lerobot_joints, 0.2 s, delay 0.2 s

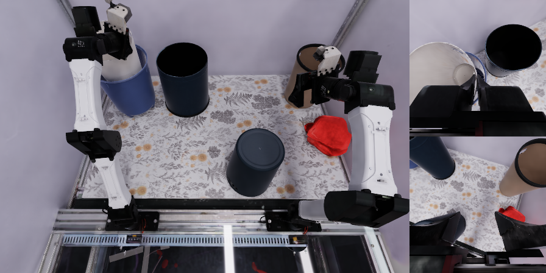R joints -10 80 95 -55 -24 -18, 357 -306 324, 75 30 -59, 35 -94 -2, 90. L joints 6 123 154 -61 22 23, 537 302 371, 83 -30 -46, -42 -89 -18, 5. Camera -123 13 858, 51 2 -86, 1 -100 -2
{"right_j1.pos": -9.9, "right_j2.pos": 80.4, "right_j3.pos": 95.4, "right_j4.pos": -55.2, "right_j5.pos": -24.4, "right_j6.pos": -17.8, "right_grip.pos": 99, "left_j1.pos": 6.2, "left_j2.pos": 123.2, "left_j3.pos": 154.3, "left_j4.pos": -60.7, "left_j5.pos": 22.4, "left_j6.pos": 23.2, "left_grip.pos": 5}

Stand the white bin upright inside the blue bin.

{"right_j1.pos": -9.9, "right_j2.pos": 80.4, "right_j3.pos": 95.4, "right_j4.pos": -55.2, "right_j5.pos": -24.4, "right_j6.pos": -17.8, "right_grip.pos": 100, "left_j1.pos": 6.5, "left_j2.pos": 131.5, "left_j3.pos": 157.8, "left_j4.pos": -65.9, "left_j5.pos": 23.3, "left_j6.pos": 22.1, "left_grip.pos": 0}
